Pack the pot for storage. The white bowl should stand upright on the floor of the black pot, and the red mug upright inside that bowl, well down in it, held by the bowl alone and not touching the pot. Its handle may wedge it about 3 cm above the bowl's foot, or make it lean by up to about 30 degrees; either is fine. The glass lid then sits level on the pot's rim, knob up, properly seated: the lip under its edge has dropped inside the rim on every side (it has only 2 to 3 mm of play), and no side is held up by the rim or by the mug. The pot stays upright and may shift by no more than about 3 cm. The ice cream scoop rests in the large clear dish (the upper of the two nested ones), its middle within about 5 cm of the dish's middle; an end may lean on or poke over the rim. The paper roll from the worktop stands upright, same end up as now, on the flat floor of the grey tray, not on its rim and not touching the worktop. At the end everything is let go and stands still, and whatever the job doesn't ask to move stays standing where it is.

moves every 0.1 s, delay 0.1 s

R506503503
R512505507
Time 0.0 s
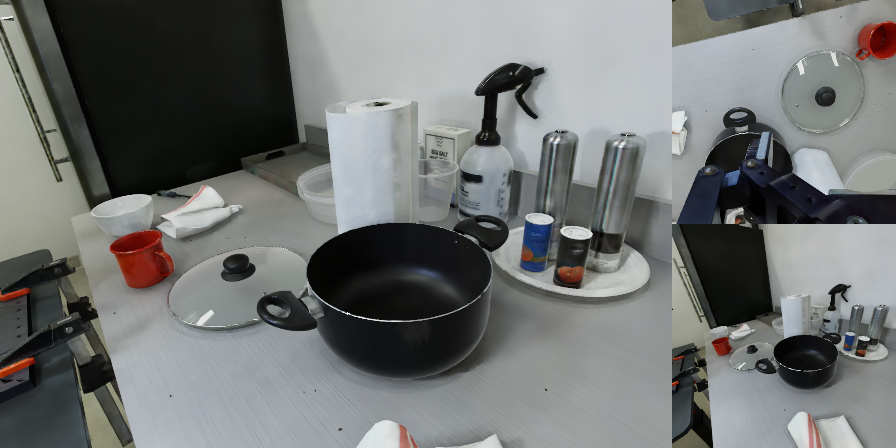C525 R430475358500599514462487592087e313420328

R525511514500500497500
R536516521501501496500
R549523530501501494493
R558528537501502494493
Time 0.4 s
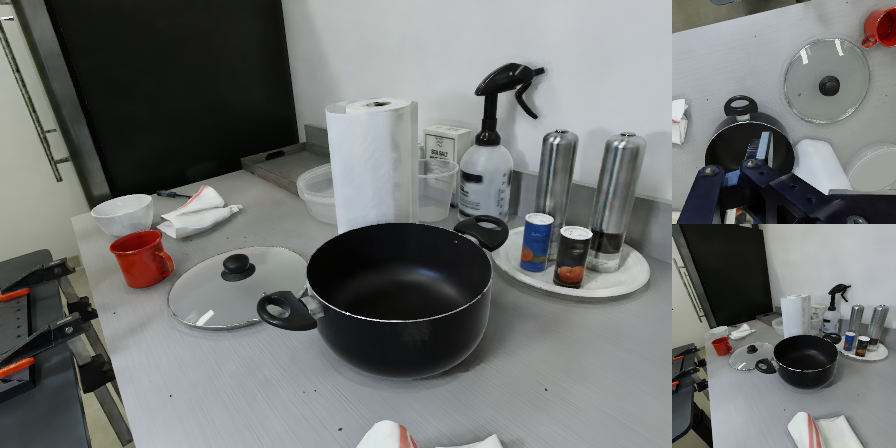C525 R437478361503599513461489591086e318418329

R565532542502502492490
R568534544502503491500
R570534544503503490493
R571532543503503490500
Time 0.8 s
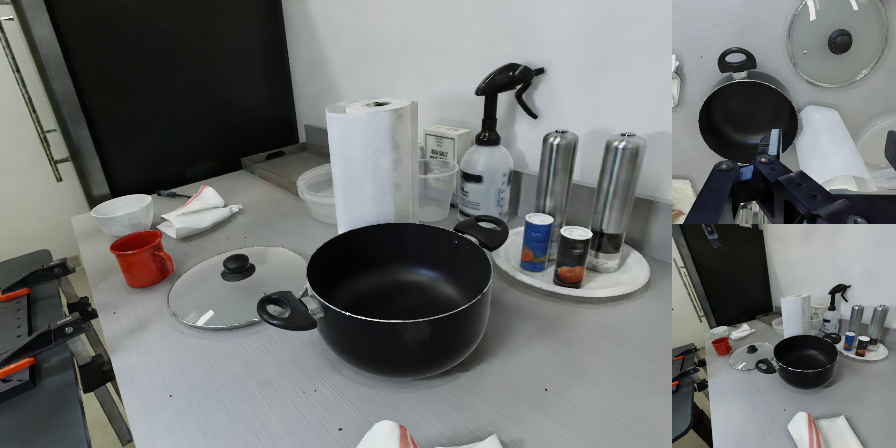C525 R456487372514598514461493592075e331413334

R572531543503503489493
R574530543502503489500
R575530543502503489493
R575531543502504489500
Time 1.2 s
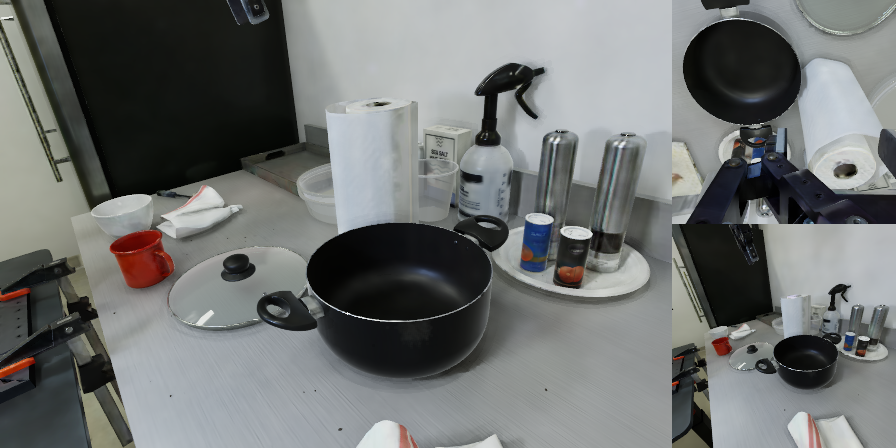C525 R476497384526595515462496592068e347411343

R576531543502504489491
R575532542502503489495
R570531539502503490491
R565530536502502492500
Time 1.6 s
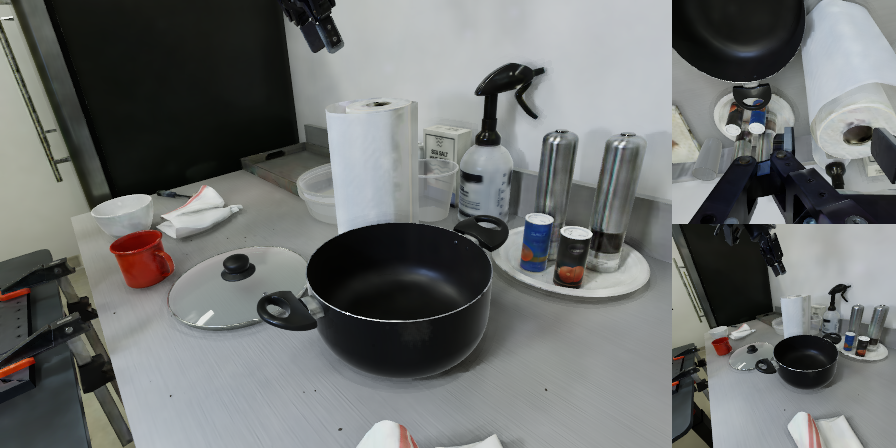C525 R497507396538591516463499593058e364413354

R554526530502502495500
R546523525501501497500
R535518518
R526514512
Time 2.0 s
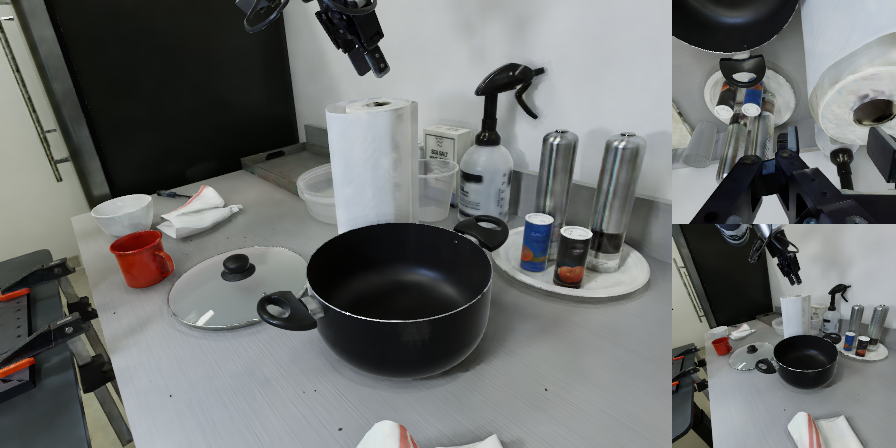C525 R511516404543589515465501594054e378419364

R517508507
R510503504
R507499502
R504498501
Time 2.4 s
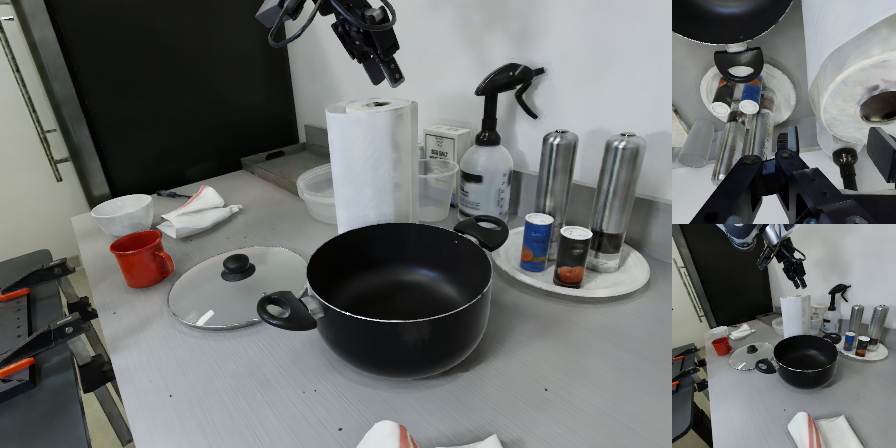C525 R515519407544589515465501594054e382422367

R504498501
R503499501
R503500501
R502500500
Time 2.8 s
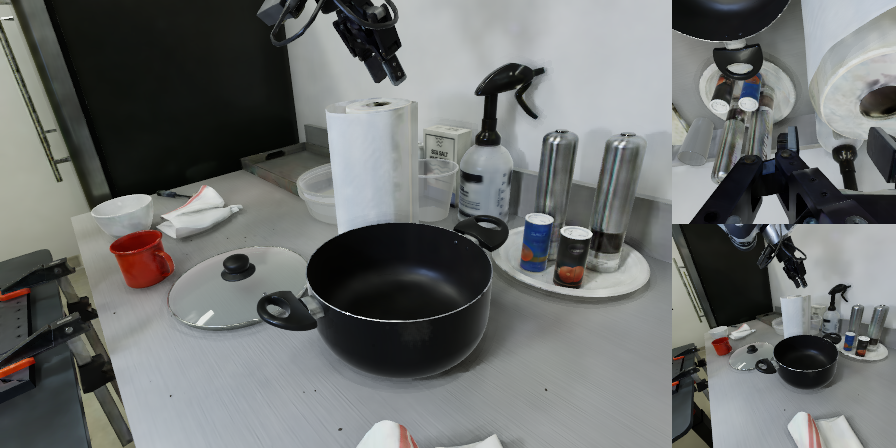C525 R516518407544588516465501594054e382422367

hold
hold
hold
hold
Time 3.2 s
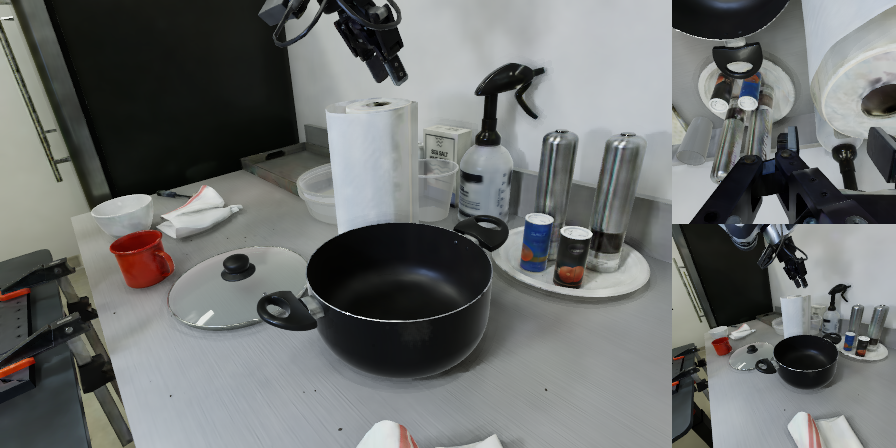C525 R516518407544588516465500594054e383422367

hold
R495502505
R490503509
R489511512
R489519513
R493525510
R498527506
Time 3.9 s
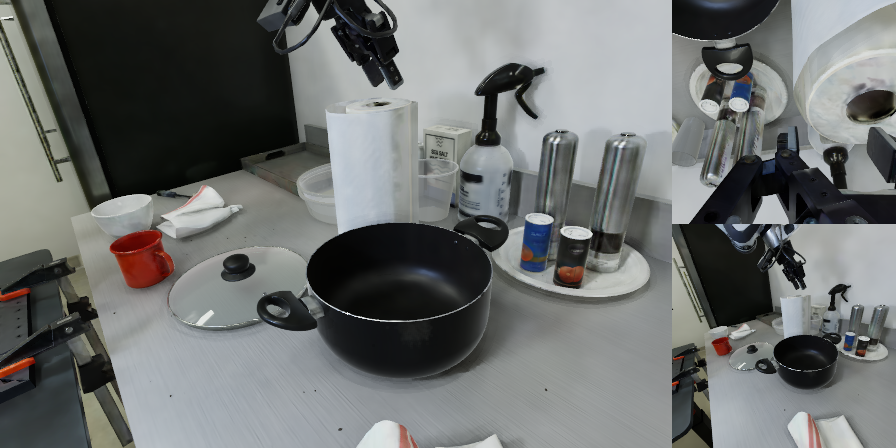C525 R515521410544588517463500593054e383423368

R501524503
R502520502
R503517502
R504514502
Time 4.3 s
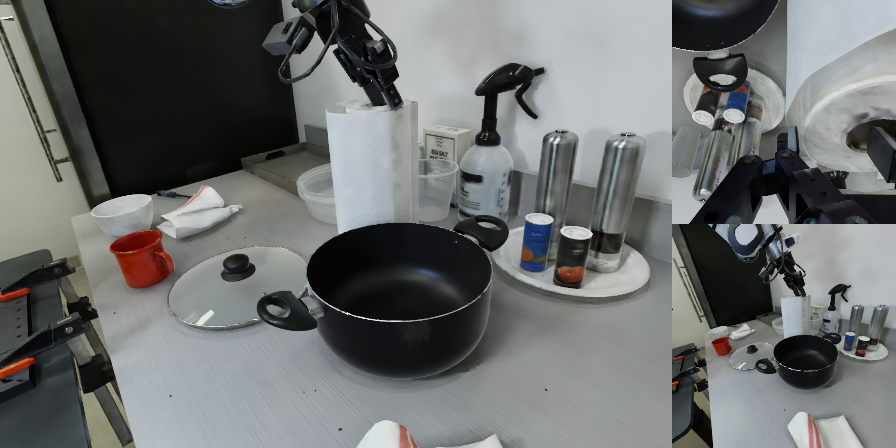C525 R515528412544589516464501593054e386425370

R504513502
R505512502
R504508502
R503504502
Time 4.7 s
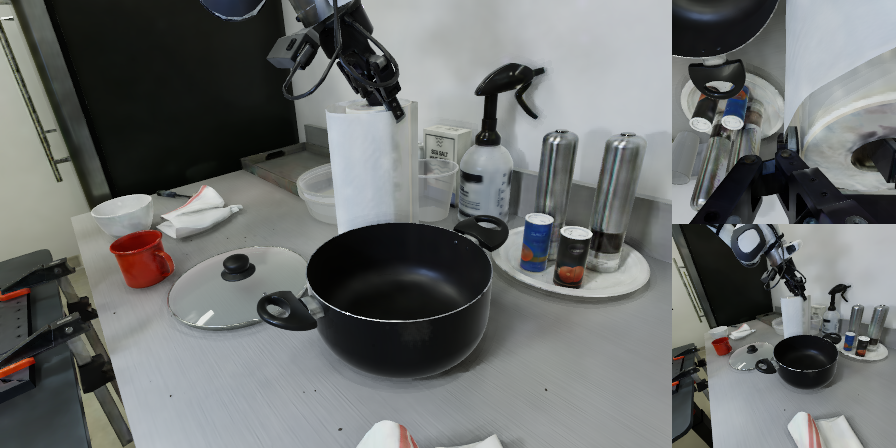C525 R516533412544589516465501594054e389427371

R502501501
hold
hold
hold
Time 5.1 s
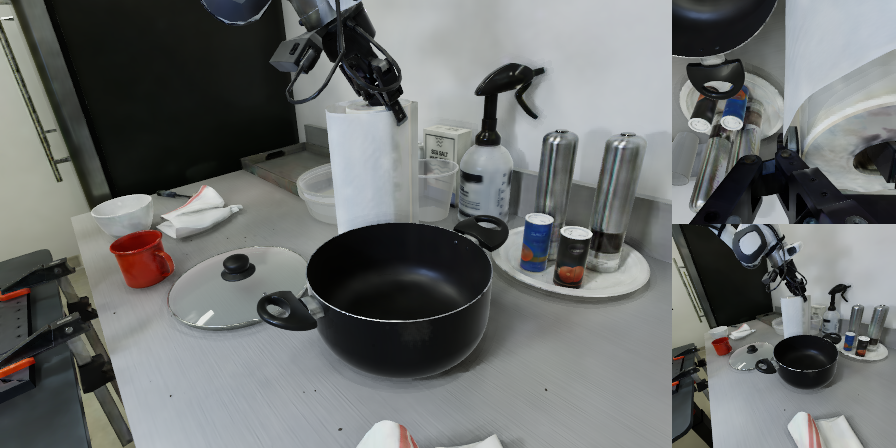C525 R517533412544588516465501594054e389428372

hold
hold
R499500500501501500460
R499499500501501500460
R499500500500500500460
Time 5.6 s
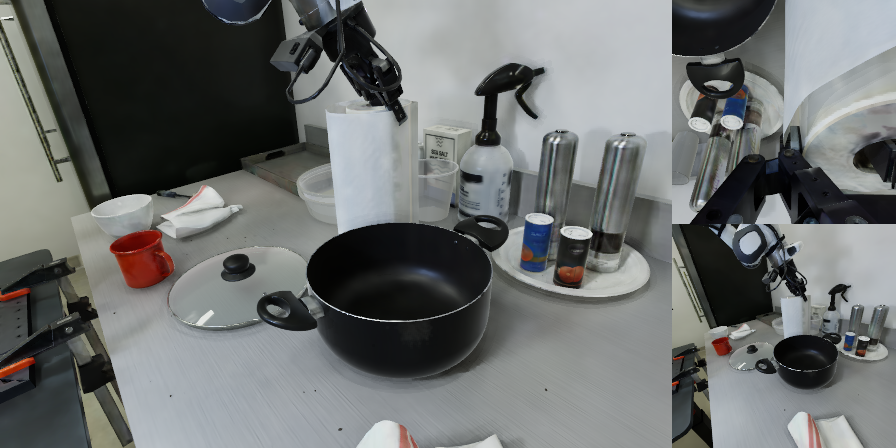C525 R517533412544588516465500594045e389428372

R498500500500500500460
R498501500500500501469
R497501500500500501471
R497495500500500501471
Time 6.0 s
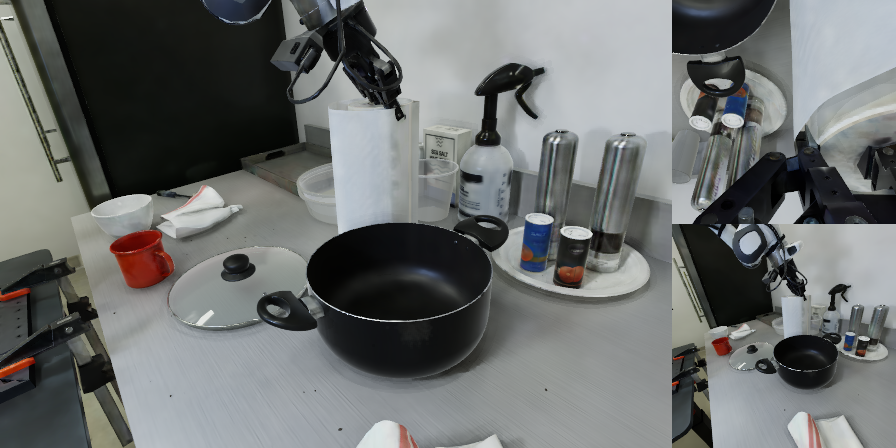C525 R517533412545588516465500594029e389428372

R497489500500500501471
R497477501
R497465502
R495445507
R493431512
R488427524
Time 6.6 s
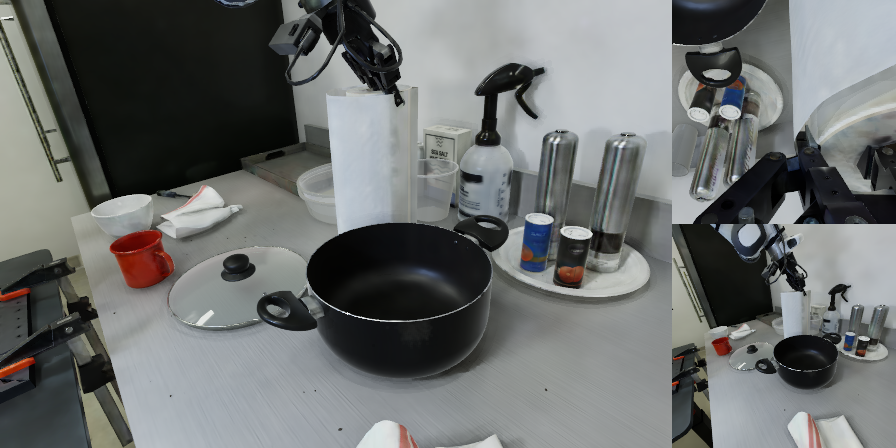C525 R517525414544588518465499594029e387426371

R484428535498499500490
R480441550498497500490
R477454561498495500490
R477470568498494500490
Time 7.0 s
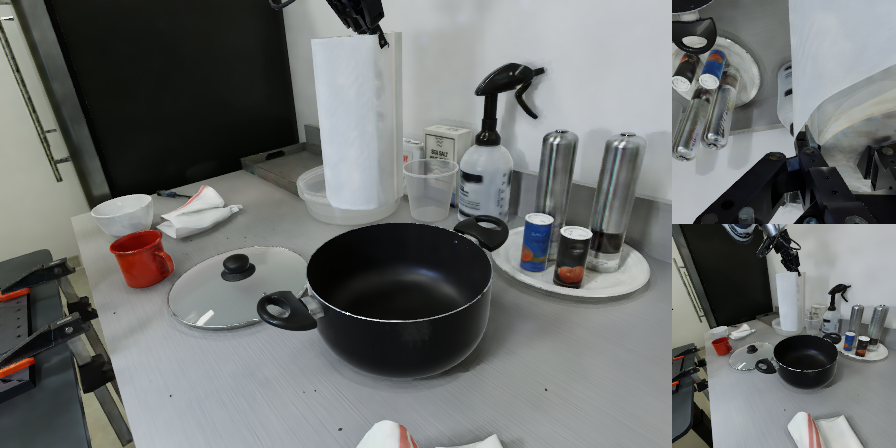C525 R512506428543588520461498592029e380422370

R477482572497493500490
R479489574497493500490
R482493576497493499490
R485495577497492499490
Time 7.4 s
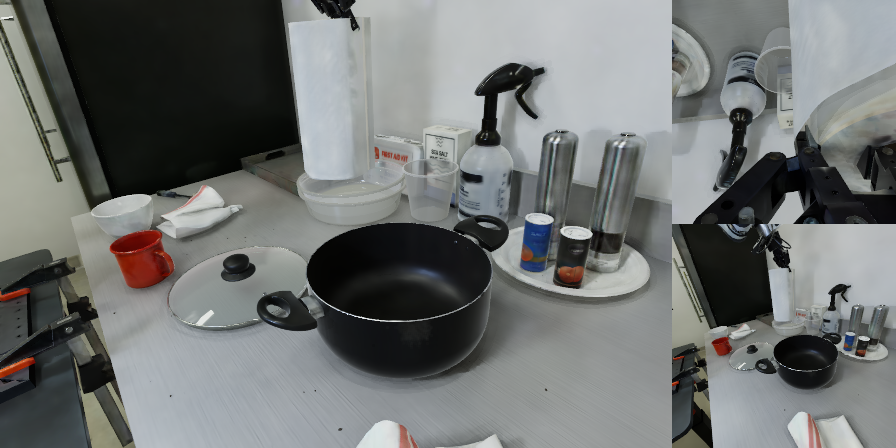C525 R502501452540588525452497588029e378422375

R486495577497492498490
R487494578497492498490
R487494578497492498490
R488493579497492498490
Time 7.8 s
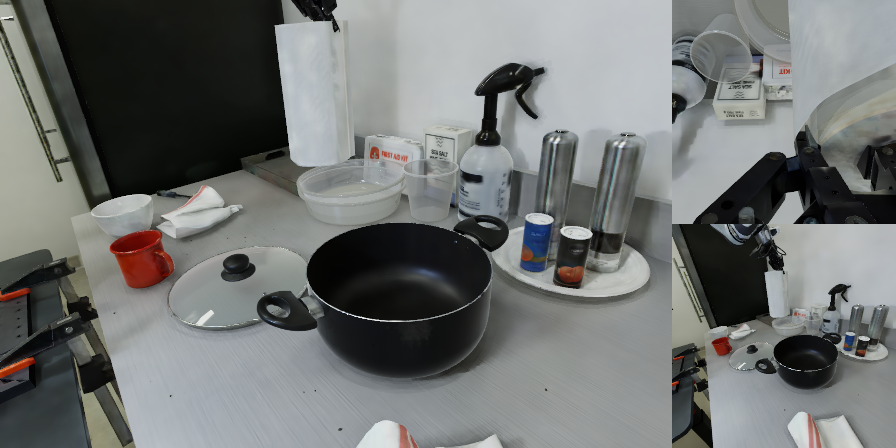C525 R494501476537588529443497582029e380427383

R488493580497493498490
R489497581497493497490
R489500582498493497490
R491511579498494497490
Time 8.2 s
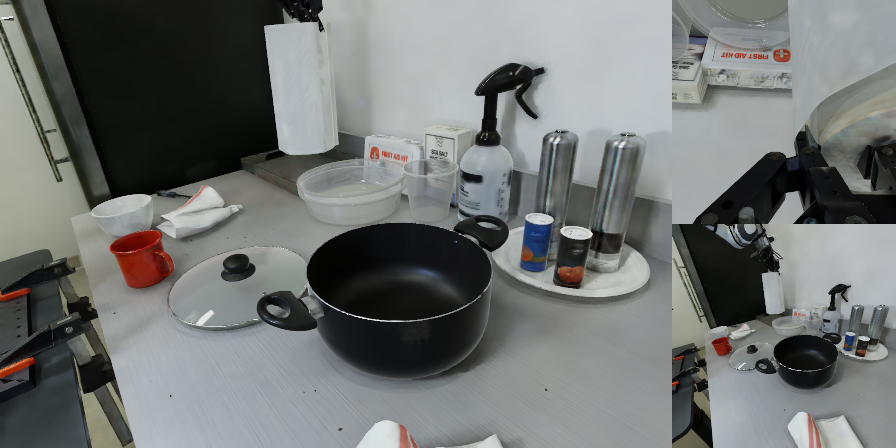C525 R486500501533589533434497575029e383435393

R493520576498495497490
R498535563498498496490
R501545552498500496490
R505550535498502496490
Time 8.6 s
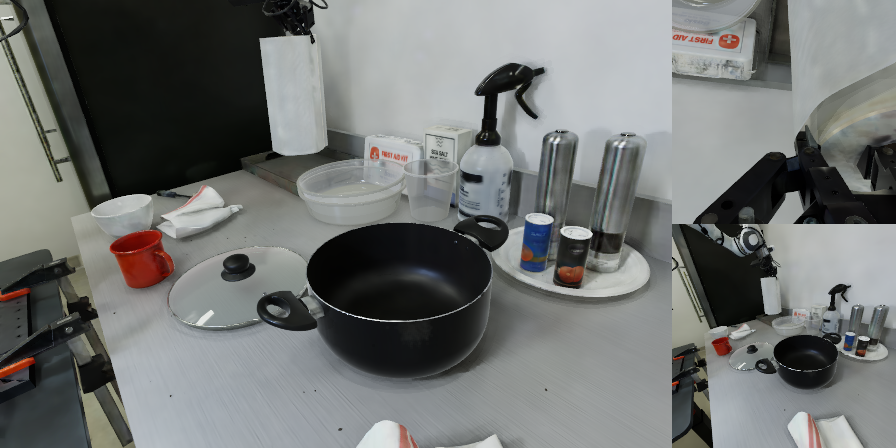C525 R479508522530589535429496570029e386449405

R507549522498502496490
R510539512499502496490
R510529507499502495490
R510519504500502495490
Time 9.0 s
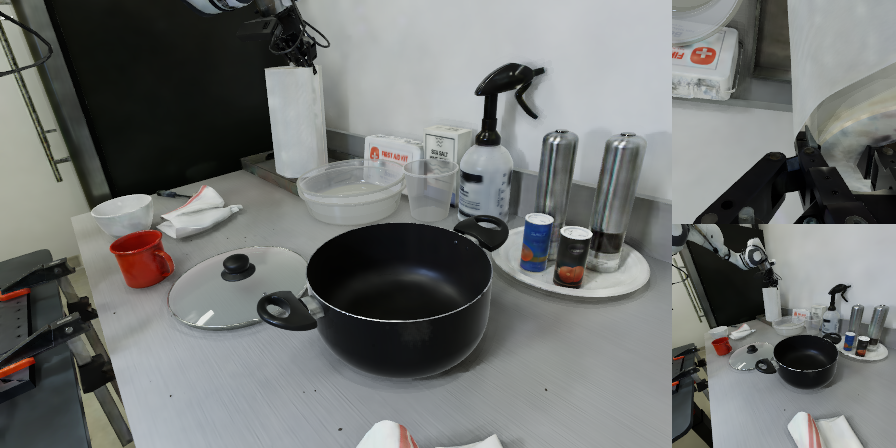C525 R478525529529590534429497570029e388461411

R509514502500502495490
R508509501499502495490
R507507500499502496490
R507503499499502496490
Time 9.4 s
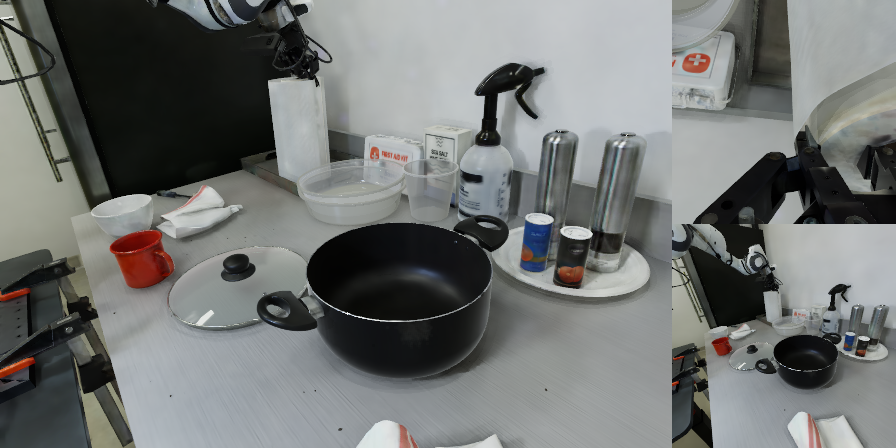C525 R479532530530589534429497570029e389464412

R507500499499502496490
R507500499499502496490
R507500499499502496490
R507500499499502496490
R507500499499502496490
R506500499499501496490
